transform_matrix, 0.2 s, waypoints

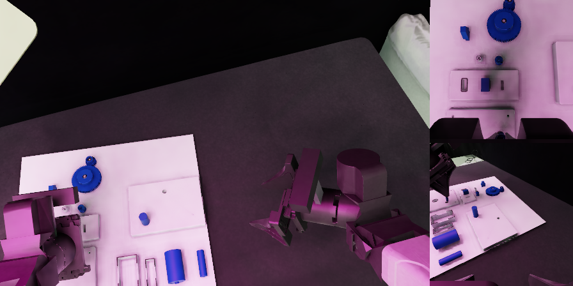R 335 -159 108, 56 72 -42, 79 -61 0, 73. L 356 191 53, 44 -7 -90, -17 -99 0, 9. Camera 158 -2 769, 44 -15 -89, -32 -95 1
right matrix: 0.250 0.792 0.557 0.335 0.332 -0.610 0.719 -0.159 0.910 0.004 -0.415 0.108; gripper: 0.073
left matrix: 0.885 -0.166 0.436 0.356 -0.150 -0.986 -0.071 0.191 0.441 -0.002 -0.897 0.053; gripper: 0.009

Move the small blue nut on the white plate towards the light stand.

right matrix: 0.253 0.789 0.560 0.334 0.330 -0.615 0.717 -0.158 0.910 0.003 -0.415 0.108; gripper: 0.074
left matrix: 0.895 -0.159 0.417 0.349 -0.145 -0.987 -0.065 0.194 0.422 -0.002 -0.907 0.050; gripper: 0.000
